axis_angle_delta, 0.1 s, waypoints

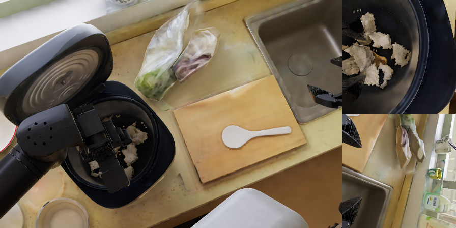R 384 -445 188, 77 30 -57, 39 -92 3, 92. L 410 121 113, 3 0 -100, -6 100 0, 68. Camera 161 51 1060, 28 -12 -95, -38 -93 0

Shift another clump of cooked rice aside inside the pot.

left position: 0.8 -0.1 -0.1; rotation: -0.01 -0.10 0.99 5.9; gripper: 6.8
